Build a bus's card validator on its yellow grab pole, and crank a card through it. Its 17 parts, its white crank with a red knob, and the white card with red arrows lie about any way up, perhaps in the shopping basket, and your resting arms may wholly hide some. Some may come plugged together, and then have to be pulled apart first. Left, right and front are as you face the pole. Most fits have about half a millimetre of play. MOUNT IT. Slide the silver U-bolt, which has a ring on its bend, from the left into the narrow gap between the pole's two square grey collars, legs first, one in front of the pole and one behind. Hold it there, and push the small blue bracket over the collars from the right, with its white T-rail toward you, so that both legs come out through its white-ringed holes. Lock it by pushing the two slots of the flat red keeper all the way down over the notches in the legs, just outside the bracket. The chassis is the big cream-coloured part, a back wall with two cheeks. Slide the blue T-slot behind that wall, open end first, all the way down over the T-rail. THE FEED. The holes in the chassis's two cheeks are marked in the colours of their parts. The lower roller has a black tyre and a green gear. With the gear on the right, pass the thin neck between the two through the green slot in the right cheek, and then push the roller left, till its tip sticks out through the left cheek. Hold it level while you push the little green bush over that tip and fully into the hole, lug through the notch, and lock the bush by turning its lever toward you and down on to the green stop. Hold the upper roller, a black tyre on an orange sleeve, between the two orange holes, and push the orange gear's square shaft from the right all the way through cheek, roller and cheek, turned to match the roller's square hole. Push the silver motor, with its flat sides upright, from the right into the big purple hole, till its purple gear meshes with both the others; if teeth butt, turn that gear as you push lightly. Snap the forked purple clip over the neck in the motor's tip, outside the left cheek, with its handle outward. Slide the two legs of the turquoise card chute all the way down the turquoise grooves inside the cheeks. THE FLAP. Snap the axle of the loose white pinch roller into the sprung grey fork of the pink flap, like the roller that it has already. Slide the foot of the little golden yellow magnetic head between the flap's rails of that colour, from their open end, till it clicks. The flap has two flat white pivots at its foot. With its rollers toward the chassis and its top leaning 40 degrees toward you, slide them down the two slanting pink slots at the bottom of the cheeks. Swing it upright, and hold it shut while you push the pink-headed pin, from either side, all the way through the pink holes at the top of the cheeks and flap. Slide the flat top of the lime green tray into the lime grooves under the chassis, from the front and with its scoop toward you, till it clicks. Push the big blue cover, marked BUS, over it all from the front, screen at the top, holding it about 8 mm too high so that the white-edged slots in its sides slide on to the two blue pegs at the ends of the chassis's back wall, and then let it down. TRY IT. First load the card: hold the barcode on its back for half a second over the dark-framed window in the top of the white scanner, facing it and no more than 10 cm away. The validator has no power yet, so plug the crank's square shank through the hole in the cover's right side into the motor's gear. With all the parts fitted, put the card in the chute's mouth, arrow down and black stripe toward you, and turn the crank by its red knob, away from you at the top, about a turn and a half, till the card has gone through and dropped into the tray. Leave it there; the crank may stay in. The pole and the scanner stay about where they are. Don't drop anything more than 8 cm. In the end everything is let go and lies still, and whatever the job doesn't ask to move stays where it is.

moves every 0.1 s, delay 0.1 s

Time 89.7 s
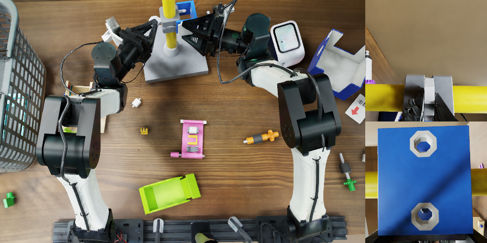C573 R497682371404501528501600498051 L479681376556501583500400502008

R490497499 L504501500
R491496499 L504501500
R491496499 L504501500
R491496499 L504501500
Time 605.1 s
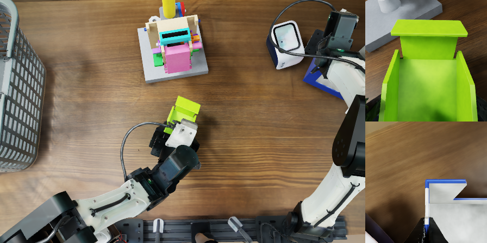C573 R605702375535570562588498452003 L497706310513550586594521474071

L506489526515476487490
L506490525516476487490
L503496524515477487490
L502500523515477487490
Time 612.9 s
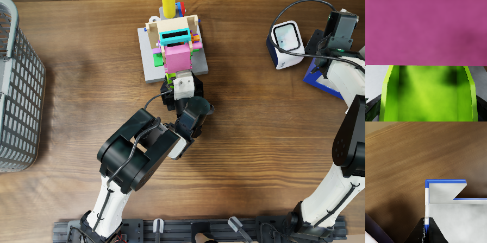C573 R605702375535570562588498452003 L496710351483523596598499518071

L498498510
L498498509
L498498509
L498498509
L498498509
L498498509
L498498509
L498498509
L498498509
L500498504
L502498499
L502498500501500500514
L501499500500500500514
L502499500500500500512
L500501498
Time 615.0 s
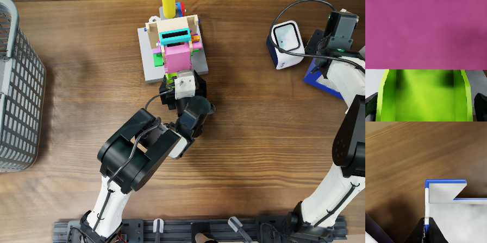C573 R605702375535570562588498452003 L497711350484524596599500517084

L500494480
L498490484502498498500
L498488485502498497500
L497488486502498497500
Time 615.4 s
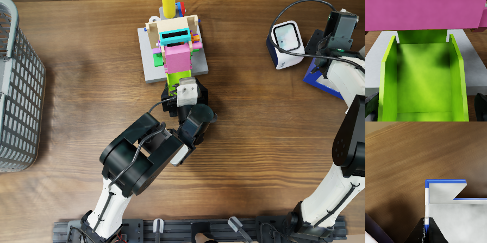C573 R605702375535570562588498452003 L498712345484525596599501516084

L498489486502497497500
L498490487502497498500
L497491489502498498500
L496491491502498498500
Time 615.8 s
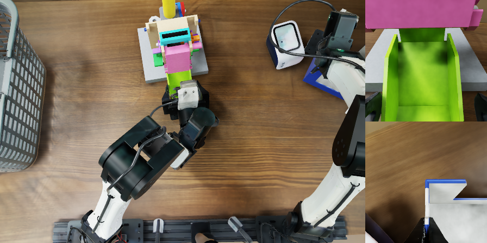C573 R605702375535570562588498452003 L498711343484525596599501516084

L495491493502498498500
L496490494502498498500
L497490494502498497500
L497490495502498497500
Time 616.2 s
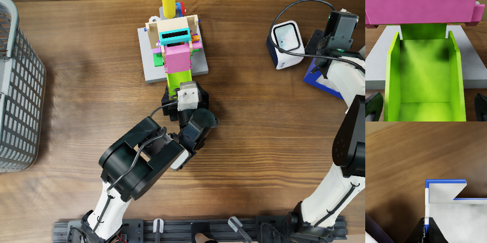C573 R605702375535570562588498452003 L498711342484525596599501517084

L498492496502498498500
L498497497
L499500498
hold
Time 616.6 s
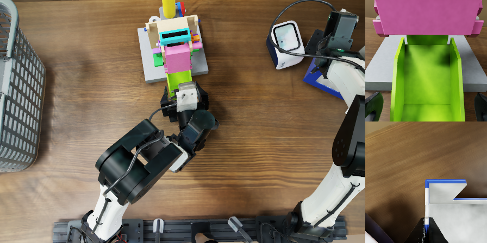C573 R605702375535570562588498452003 L497709341482523596598499518084

hold
hold
L505492495501503493495
L510484490502506486495
L513478490502508480500
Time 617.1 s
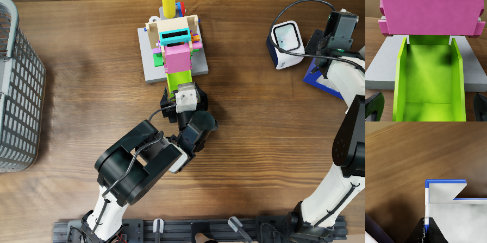C573 R605702375535570562588498452003 L497707340484523596598495518080

L515478494502510476500
R500495499 L515481495501511476500
R500490499 L516484495500512476500
R500486499 L516483495500512475500
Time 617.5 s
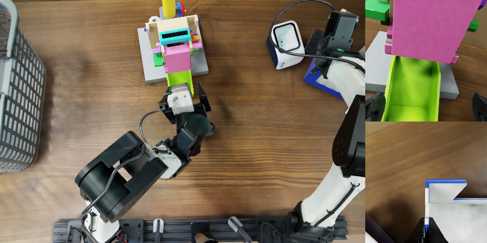C573 R605702375535570562588498452003 L500698337497521598595470509080

R500480501 L516482494500513475500
R491467504502497503498 L515482494500513476500
R483454507504495506498 L514482494499513477500
R484451511507495505498 L511488497499510483500
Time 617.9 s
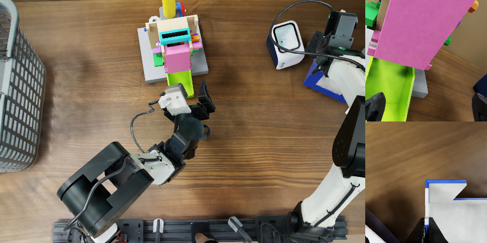C573 R604704371533576556588496453003 L504690334512518598585448499080

R476441516512494508498 L509489496498510484500
R468432517514492510498 L508490495498510485500
R472433518515493508498 L505493497499508489500
R470430520516492508498 L506493498499508489500
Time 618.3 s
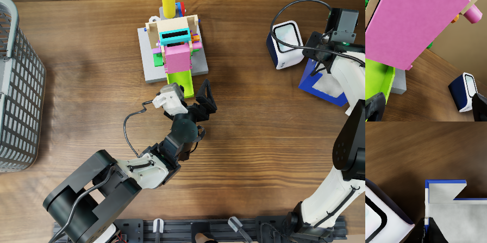C573 R597700370522580556591505458003 L506685333522515596575435493080

R466433514514491510498 L506493496498509489500
R459433510513490513498 L507487493498510486500
R465436513514491510498 L506489495499508489500
R464435514515491510498 L506493496499508490500
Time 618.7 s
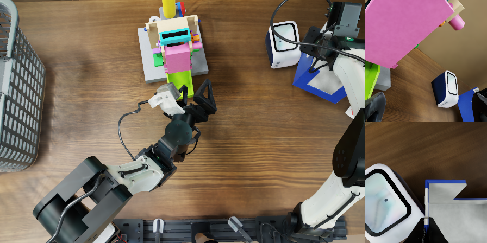C573 R590694369511581558592513463003 L507681331530512595566426489080

R461435510514490512498 L505494494498509490500
R455434504513489515498 L505489492498510487500
R462437507514491512498 L505489494499509489500
R462437508514491512498 L505492495498508490500
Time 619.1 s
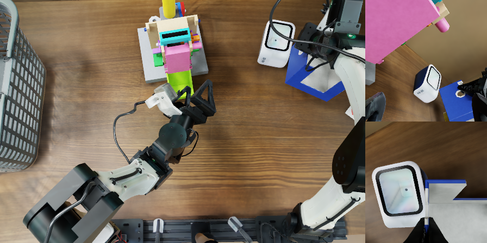C573 R581688368498581559592525470003 L508677328537508593556418485080

R462437503513490512498 L505493492498510490500
R458434498512489514498 L505488489498511488500
R457432497512489514498 L506486489498512487500
R467437502513492511498 L505491493498509491500
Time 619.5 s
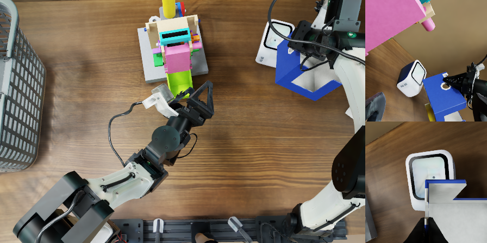C573 R571683365483580558590536476003 L509673325544504590544412482080

R467438499512492511498 L505493492498510491500
R464438493510491513498 L505492489498511490500
R460435490511489514498 L505489487498512488500
R457430489512488515498 L505486485497513488500
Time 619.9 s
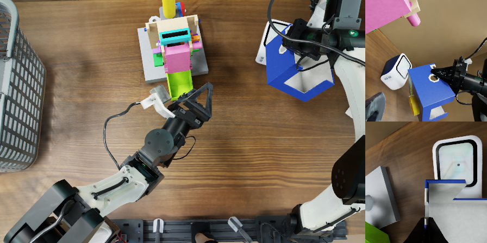C573 R563678362471578555587546482003 L510669322551499586532408480080

R457430485511488516498 L505486484497514488500
R458432484510489516498 L505487484497514488500
R459433482510488517498 L505491482496515489500
R459432479509488517498 L505490481496516489500
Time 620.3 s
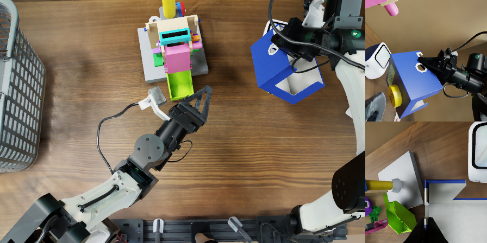C573 R553670356455573551581558488003 L510663317560493580517404479080

R460433478509488516498 L504488480497516489500
R460432476509488517498 L504488479497516489500
R461432473509488517498 L504490478496517490500
R464434471508488517498 L504490478496516491500
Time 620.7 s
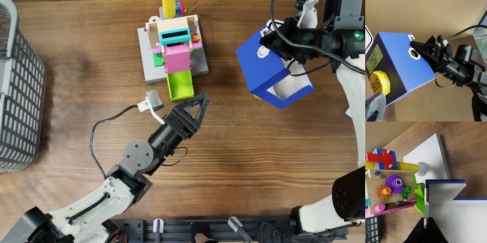C573 R543661349440567544572569493003 L510657311568486572501402479080

R465434469508488517498 L503490476496517491500
R465434467508487517498 L503491475496518491500
R467435466507487517498 L502493475496518492500
R468434464507487517498 L503494474496518493500
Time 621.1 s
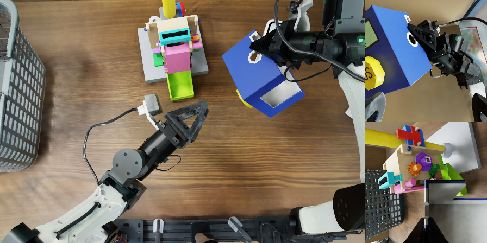C573 R535653341428559536562578496003 L510652304576479562487402483080

R470434462506487517498 L502494472496519494500
R471436461506487517498 L501494472496518494500
R473436461507487517498 L501496473496518495500
R476440462506488516498 L501498475496517496500
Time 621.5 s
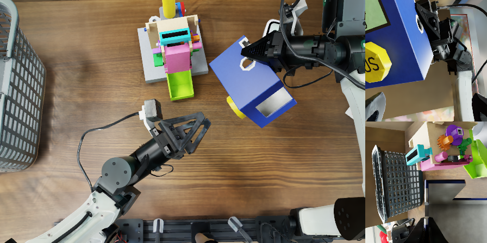C573 R528644332417550526551586497003 L510648295582473550475404488080

R479443464506489515498 L501500478496515498500
R482447467507490513498 L501501481497513499500
R486453473508492510498 L501503487497510500500
R488456475508493509498 L502507494497507501500
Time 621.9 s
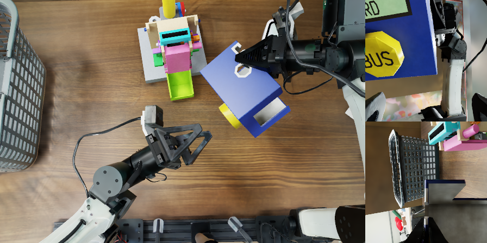C573 R524638325411542519542591498003 L509646289586469541470405493080

R489458477508493508498 L502507498498504502500
R490459477508494508498 L502507500499503502500
R491460477508494508498 L502507501499502502500
R491461478508494507498 L502507501499502502500
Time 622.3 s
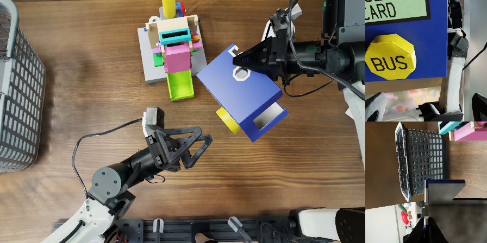C573 R522635322409538516539592497003 L509646288587469539469405495080

R491462478508494507497 L502507501
R491463478508494507497 L501505501
R492463480509495507497 L501502501
R494465481509495506497
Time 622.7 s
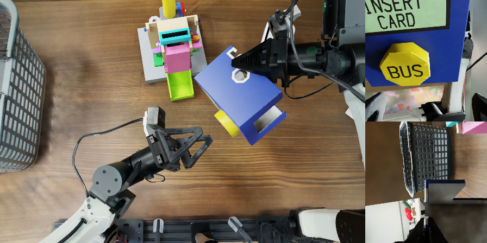C573 R521633320408536513536593497003 L510648289588471538470405496080

R494467483509496505497
R495469485509496504497
R495470485509496504497
R495469486510496504497
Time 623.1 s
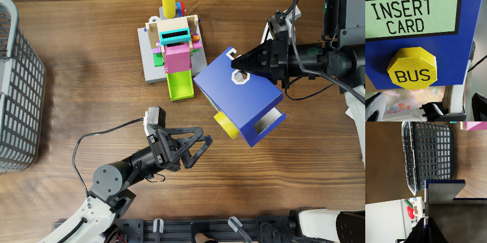C573 R521632319407535513535594497003 L510648289588471538471404496080

R496475487509497503497
R498483491506498502497
R499493497503499501497
hold
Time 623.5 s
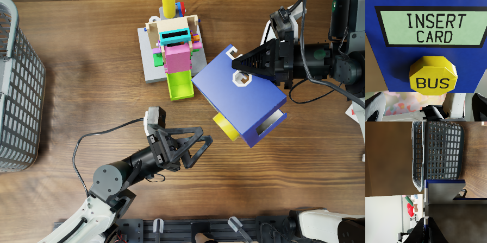C573 R520624315406531513531595505003 L510648289588471538471404496080

R500502502
R500503503
R500503503
R500503502
R500503502
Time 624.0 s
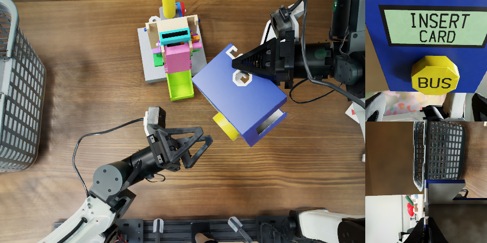C573 R520624315406530513531595506003 L510648289588471538471404496080

R500503502
R500503502
R500503502
R500503502
R500503502 L504497500
R500502501 L508494501501499500500
L511490502
L512487504501497500500
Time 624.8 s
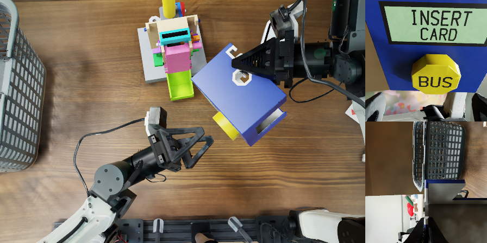C573 R520624316406531512531595506003 L512648289589472537471404497080

L511486505502496499500
L511486505502496499500
L510488507502497499500
L510489507502497499500
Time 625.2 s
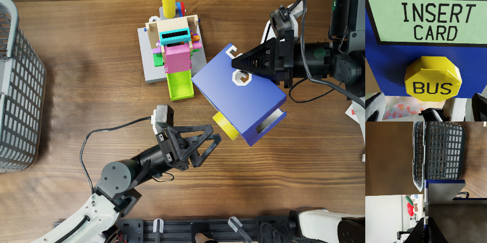C573 R520624316406531512531595506003 L515645290588472538471404497080

L507492505
L506491503
L507490503502498499500
L507489503
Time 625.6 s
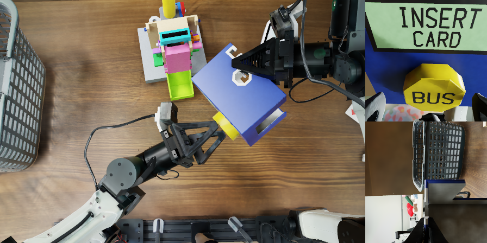C573 R520625316406531513532595506003 L517645291588473540471404497080

L507490503
L508491504
L507493503
L505493502
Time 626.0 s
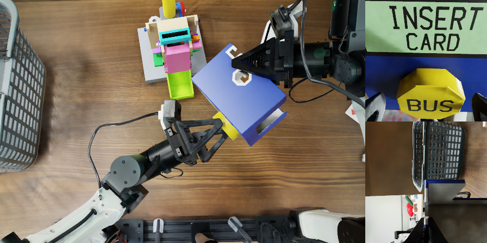C573 R520625316406531513532595506003 L519644292587472540471404497080

L503493501
L503493501
L503494500
L503494500
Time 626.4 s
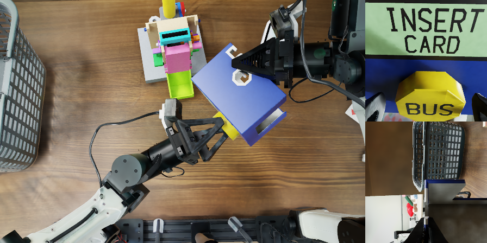C573 R520625316406531513532595506003 L519643292587472540471404496080

L502496500
L501498501
hold
hold
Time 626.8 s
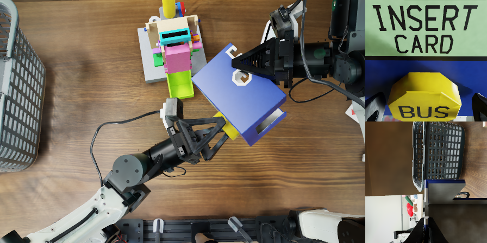C573 R520625316406531513532595506003 L520642292587471540471405495080

hold
hold
L501502500500501500460
L501504500500500500460
L501503499500500500460
